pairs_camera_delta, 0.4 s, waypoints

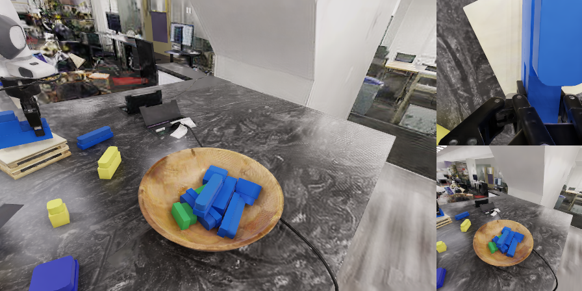R -551 -48 663, -10 85 52, -62 -46 64, 32. Camera 460, 10 -85 -52

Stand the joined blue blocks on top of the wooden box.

position x=-1 y=+3 z=+2 rotation rx=+0.1 ry=+0.2 rz=+0.0 grip=-32
